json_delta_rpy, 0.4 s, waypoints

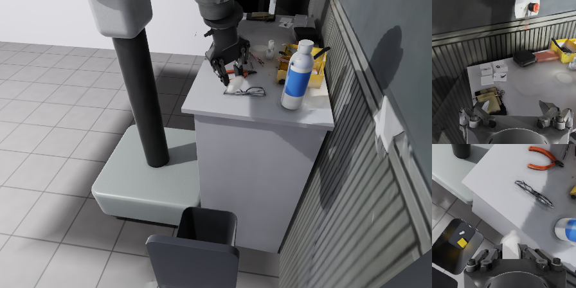R 433 -391 139, 14 25 -96, 77 58 26, 27. L 298 449 215, 77 -30 -57, -37 -93 -1, 89. Camera 479 -927 477, -11 70 -71, 99 16 0

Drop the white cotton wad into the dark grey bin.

{"right": {"position": {"x": 24.4, "y": -21.7, "z": -109.4}, "rotation": {"roll": -3.0, "pitch": 5.3, "yaw": -7.2}, "grip": 0.26}}
